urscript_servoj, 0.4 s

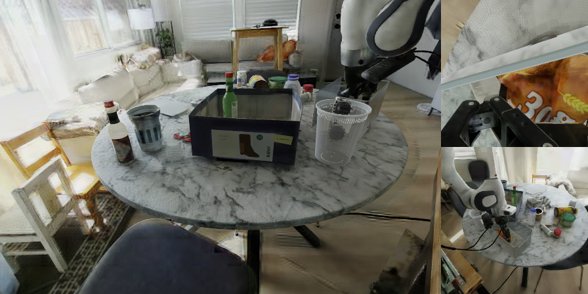R joints -14 12 -15 -144 -33 155 25, 383 -254 49, -12 -27 -96, 39 87 -29, 70. Camera 245 569 339, 59 -64 -49, -76 -65 -6
servoj([-0.2448, 0.2077, -0.2664, -2.5198, -0.5734, 2.6996, 0.4339])
rq_move(54)

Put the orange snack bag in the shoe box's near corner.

servoj([-0.2463, 0.1481, -0.2573, -2.5234, -0.5398, 2.6473, 0.3887])
rq_move(53)
